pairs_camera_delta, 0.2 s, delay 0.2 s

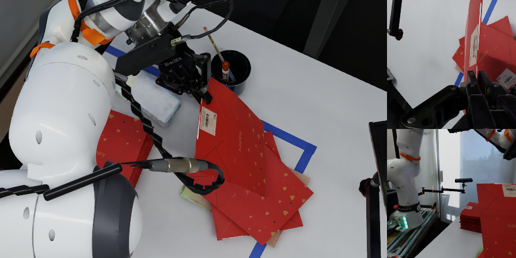R 21 -62 1049, 56 71 42, -76 26 59, 10. Camera 1251, 0 -40 -91

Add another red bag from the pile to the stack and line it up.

position x=-59 y=+12 z=-17 rotation rx=+1.7 ry=-5.7 rz=-14.5 grip=-10
